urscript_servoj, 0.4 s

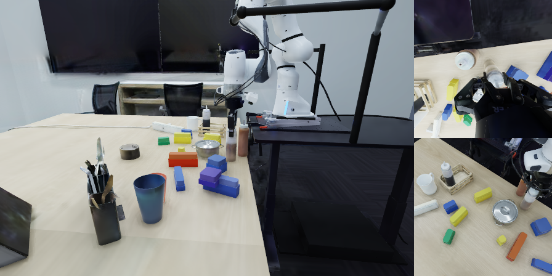R joints 27 23 18 -143 -28 164 76, 290 353 131, 0 1 -100, 11 99 1, 48. Camera 282 1336 430, 12 -94 -31, -99 -12 0
servoj([0.4730, 0.3995, 0.3171, -2.4976, -0.4875, 2.8605, 1.3266])
rq_move(114)

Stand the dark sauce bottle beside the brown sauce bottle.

servoj([0.4883, 0.3919, 0.3043, -2.4961, -0.4972, 2.8533, 1.3470])
rq_move(45)
